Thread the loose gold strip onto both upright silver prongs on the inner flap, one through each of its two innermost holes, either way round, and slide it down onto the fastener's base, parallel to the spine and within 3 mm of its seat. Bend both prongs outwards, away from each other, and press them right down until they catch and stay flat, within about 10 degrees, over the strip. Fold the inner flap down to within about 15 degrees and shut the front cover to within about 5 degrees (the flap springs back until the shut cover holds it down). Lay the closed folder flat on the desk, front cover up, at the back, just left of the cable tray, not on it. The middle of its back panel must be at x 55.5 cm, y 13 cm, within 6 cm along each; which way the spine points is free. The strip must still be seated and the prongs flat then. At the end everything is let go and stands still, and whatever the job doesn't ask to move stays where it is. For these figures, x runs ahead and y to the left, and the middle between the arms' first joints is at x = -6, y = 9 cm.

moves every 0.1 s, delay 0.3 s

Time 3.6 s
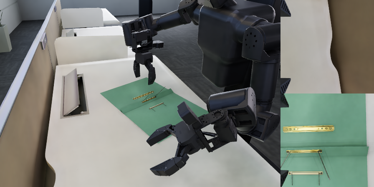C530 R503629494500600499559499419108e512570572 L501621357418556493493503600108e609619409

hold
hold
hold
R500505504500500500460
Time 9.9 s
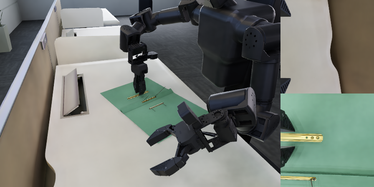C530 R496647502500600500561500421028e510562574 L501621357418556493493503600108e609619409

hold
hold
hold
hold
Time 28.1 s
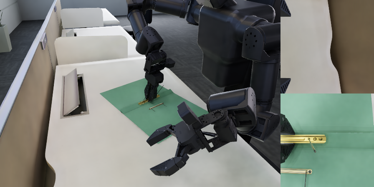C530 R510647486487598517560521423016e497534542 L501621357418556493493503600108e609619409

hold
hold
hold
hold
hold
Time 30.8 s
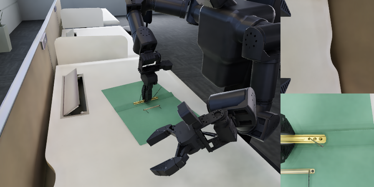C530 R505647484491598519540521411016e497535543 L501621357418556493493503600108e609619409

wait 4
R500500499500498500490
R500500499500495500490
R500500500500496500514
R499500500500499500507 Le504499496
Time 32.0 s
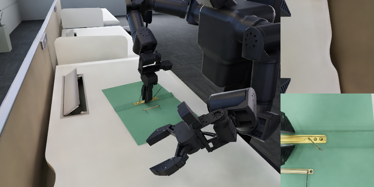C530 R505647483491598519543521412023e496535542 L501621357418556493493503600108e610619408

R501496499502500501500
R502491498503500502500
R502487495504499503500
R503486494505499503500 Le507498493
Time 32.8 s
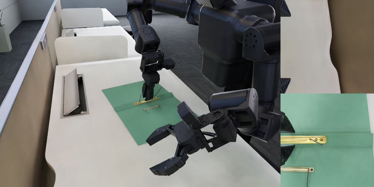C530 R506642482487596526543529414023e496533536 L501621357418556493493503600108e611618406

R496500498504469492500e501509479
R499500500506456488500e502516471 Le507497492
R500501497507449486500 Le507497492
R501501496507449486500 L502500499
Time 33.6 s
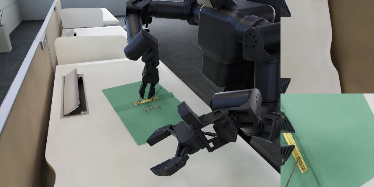C530 R506643482487596526599509514023e499539516 L501621357418556493493503600108e614618404

R490496494504482497535e507476486 Le506498493
R490499494503490499525e507480486 Le506497493
R490503497502497501535
R491506498501500502524
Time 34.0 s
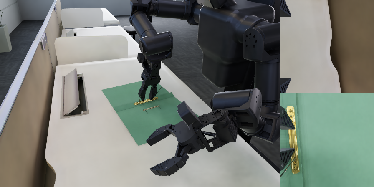C530 R505643481488596526591500542045e500536511 L501621358418556493493502600108e614617404

R492508498501500501532
R494511498501499501522e505496488
R495511500501500501525e505496489
R493508501501500501516
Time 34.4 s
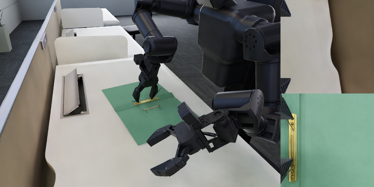C530 R502645479486595528590500544082e502532507 L501621358418556493493503600108e615617402

R495508503501500500510
R497508504 Le505498494
R499508505 Le505497494
R498507505 L501500498
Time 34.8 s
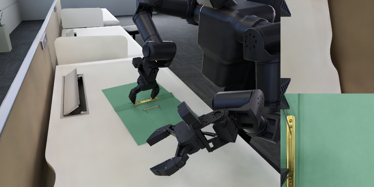C530 R500649480485595529589500545107e503532505 L501621357418556493493503600108e615617402

R498507505
R498508505
R499507504 L499500501500500500460
R500505503 L500500500500500500460
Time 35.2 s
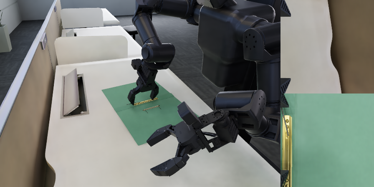C530 R499651481485595529589500545108e503533505 L501621357418557492493503600108e616616401

R504498501497500499500 L500500501500500500460
R507492499495500498500 L500500500500500500460
R509488497494500497500 L500500500500500500460e504498495
R506491496496500498500 L500501500500500500466e505498495
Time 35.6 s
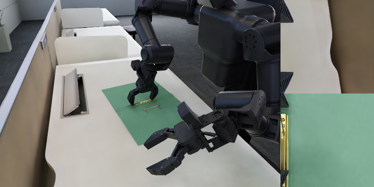C530 R499653483486595528589500545108e502534507 L501621358418556493493503600074e617616400

R508495501497500499500 L502501498500500500478
R512498503496500498500 L500500500500500500490
R514498506495500497500
R514498505495500498500
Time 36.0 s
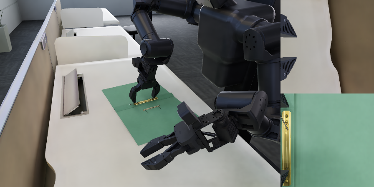C530 R502649482488597523589500545108e500531513 L501621357418556493493503600033e617616400

R510498503497500499500e499495508
R510500503e500495502
R510501505
R512501506
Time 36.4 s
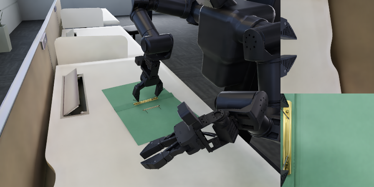C530 R507649484491598517590500544108e499531518 L501621357418556493493503600031e617616400

R507503504
R502506502
R500508502
R500508502 Le504498496
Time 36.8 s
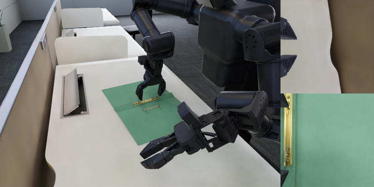C530 R511649486491598517589501545108e499531518 L501621357418556493493503600031e618616399

R499508502 Le504498495
R499507501 L502500499
R500506501
R500505501
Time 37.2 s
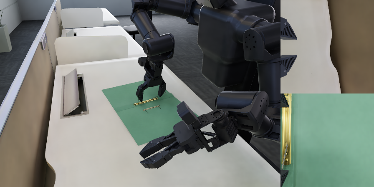C530 R510652487491598517589501545108e499532518 L501621358418556493493503600031e618615399

R498502499498500499500
R495500497497500498500
R494499498497500498500
R494499498497500499500
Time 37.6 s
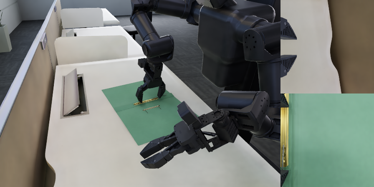C530 R510653487491598516589500545108e498533519 L501621358418556493493503600031e618615398

R495499498497501499500
R495499498
R495499498498500499500
R496500498
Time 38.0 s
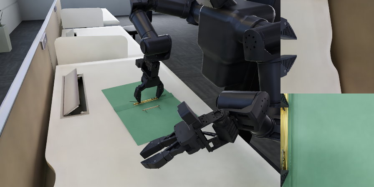C530 R508653486494599512589500545108e498532523 L501621358418556493493503600031e619615398

R497501499498500499500
R498501498497500499500
R498501499497500499500
R498501499497500499500
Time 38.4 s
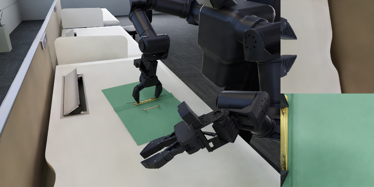C530 R506653485495599510589500545108e497531525 L501621358418556493493503600031e619615398

R498501499497500499500 Le503498495
R498501499 Le503498495
R498501499498500499500
R498501498497500498500e499504510
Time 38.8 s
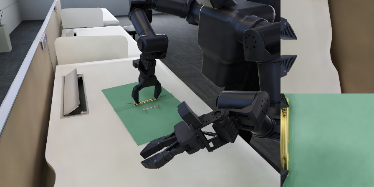C530 R506653484497600506589500545108e497531528 L501621358418556493493503600031e619615398

R499501499e499504510
R502502499498500499500
R502503499
R501504500498500499500
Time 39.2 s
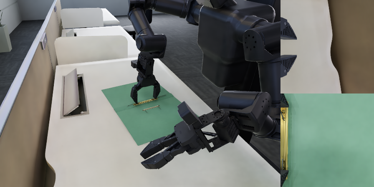C530 R504653484498600503589500545108e497532531 L501621358418556493493503600031e619615397

R501504500498500499500
R502503501498500499500
R502503501
R502502501
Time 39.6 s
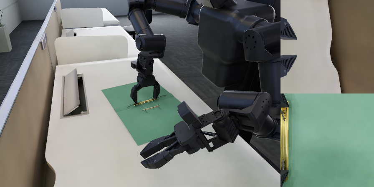C530 R504654483499600501589501545108e497532533 L501621358418556493493503600031e620615397

R502502501
R502502501
R502502501
R502502501
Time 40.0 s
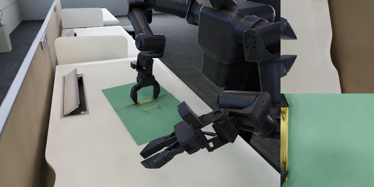C530 R504654483499600500589501545108e497532531 L501621358418556493493503600031e620615397

R502502501
R502502501
R502498502506500502500
R503494502511500504500
R503491498512500506500
R501490497512500507500
R501492497512499506500
R501494497511499505500
R502490495506500503473
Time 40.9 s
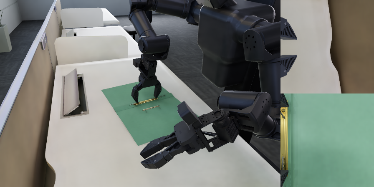C530 R505651485491598517590500544108e498532520 L501621358418556493493503600031e620615397

R503484493501500501473
R500484493499500500460e505480496
R500486495499500500461e505480495
R499490498500499501460
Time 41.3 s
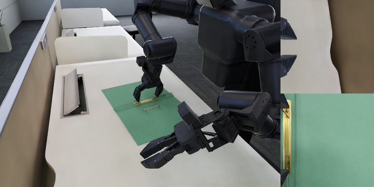C530 R506647484487595527590500544092e502531509 L501621358418556493493503600031e620615397

R500493498500499501460
R501497498500500500472
R500498499500500500485
R500499499500500500495
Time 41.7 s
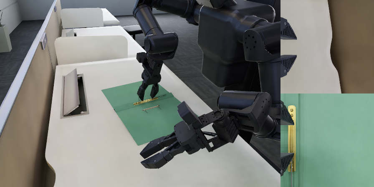C530 R506642482487596526590500545041e503526508 L501621358418556493493503600031e620615397

hold
hold
hold
hold
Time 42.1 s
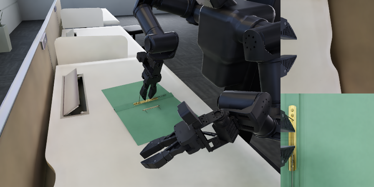C530 R507642482487596526590500545027e503526508 L501621358418556493493503600031e620615397

R497501498500500500516
R495502497500500500516
R494504497501500501532
R494506498501500501524
R494508499502500501535
R493509499503500501524
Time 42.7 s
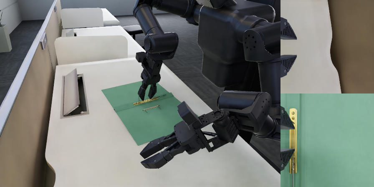C530 R505642481486595527590501545045e503526507 L501621358418556493493503600031e620615397

R497506499502500500516
R497506501502500500522
R496507501502500501518
R497508501502500501513
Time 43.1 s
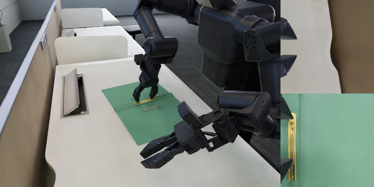C530 R502645480485594529589500545079e504528504 L501621358418556493493503600031e620615397

R497507501502500501516
R497507502502500500512
R500507501501500500509
R501505501
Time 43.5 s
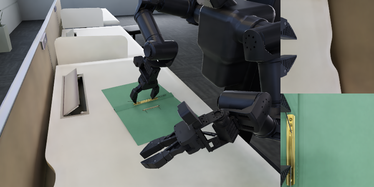C530 R500647480483593532589501545098e505530502 L501621358418556493493503600031e620615397

R501505502
R500505502
R499505503
R500504502
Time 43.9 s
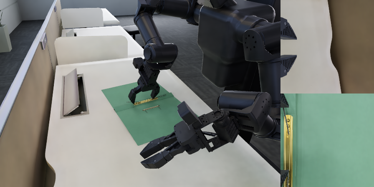C530 R500649481483593532589501545108e505533502 L501621358418556493493503600031e620615397

R500504502
R500504502
R500504502
R499504502
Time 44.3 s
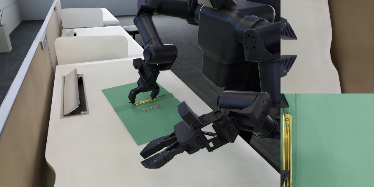C530 R499650481483593532589501545108e504533502 L501621358418556493493503600031e620615397

R499504502
R500503502
R500503502
R500504502
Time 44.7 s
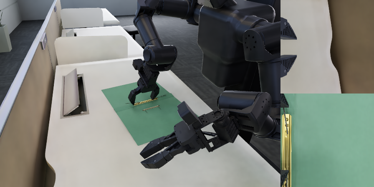C530 R499651482483593532589501545108e504534502 L501621358418556493493503600031e620615397

R500504503
R500504503
R500504502
R500503502
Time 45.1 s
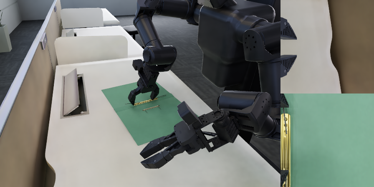C530 R499651482483593532589501545108e504535502 L501621358418556493493503600031e620615397

R500503502
R500504502
R500504502
R500502501
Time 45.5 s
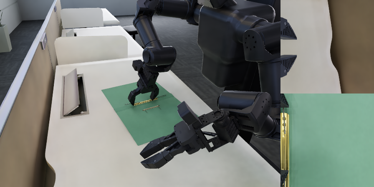C530 R499652482483593532589501545108e504535503 L501621358418556493493503600031e620615397

hold
hold
hold
hold
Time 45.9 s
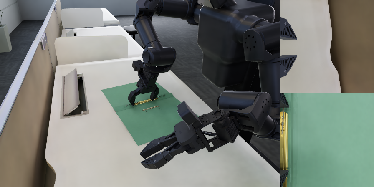C530 R499653483483593532589501545108e504535503 L501621358418556493493503600031e620615397

hold
R500502501
R499502501
R503501502498500498500
R506500503495500497500
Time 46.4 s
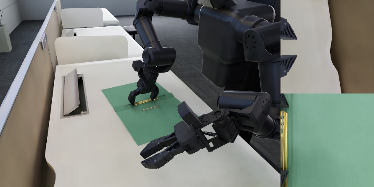C530 R499653483483593532589501545108e503535504 L501621358418556493493503600031e620615397

R506498503494500497500
R507497502494500497500
R506497501495500497500
R506497501496500498500
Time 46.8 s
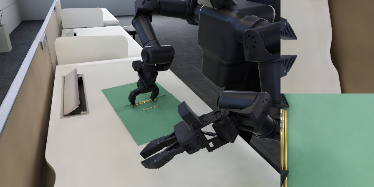C530 R500654484486595527589500545108e502535508 L501621358418556493493503600031e620615397

R505498501496500498500
R504498500497500498500
R503499500496500498500
R504500499495500498500
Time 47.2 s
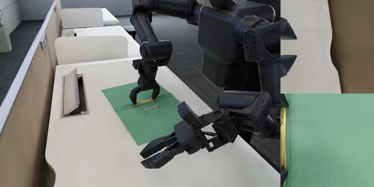C530 R503653484489597521590500545108e500533514 L501621358418556493493503600031e620615397

R503500500494500498500
R503500499495500498500
R502499500496500498500
R502500500496499498500
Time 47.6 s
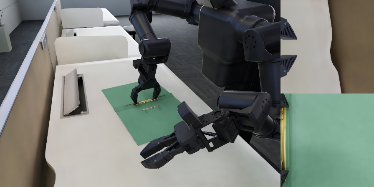C530 R504654484492599515590500544108e498533520 L501621358418556493493503600031e620615397

R502500501496500498500
R503500501496500497500
R502500501497500498500
R501500501498500499500
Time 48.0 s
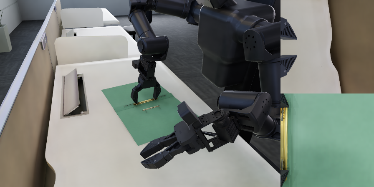C530 R505654484495599509590501544108e497532525 L501621358418556493493503600031e620615397

R501501500497500499500
R501502500497500498500e499504513
R501502500497500498500
R501503500497500498500
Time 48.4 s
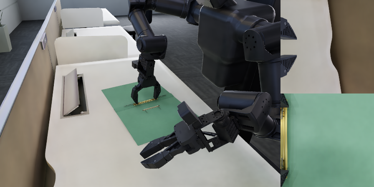C530 R505654484497600505590500544108e497533530 L501621358418556493493503600031e620615397

R501503500497499499500
R501502500
R501502500
R501502501
